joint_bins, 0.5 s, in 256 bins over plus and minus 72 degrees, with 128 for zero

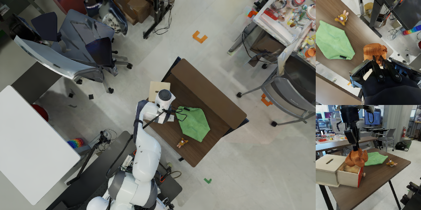R joints 4 38 22 -92 -15 117 -14, 596 245 198, -16 -7 -98, -71 71 6, 23. Camera 511 167 1517, 8 9 -99, 73 -68 0

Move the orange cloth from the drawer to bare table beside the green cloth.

119 111 127 97 129 157 134 0
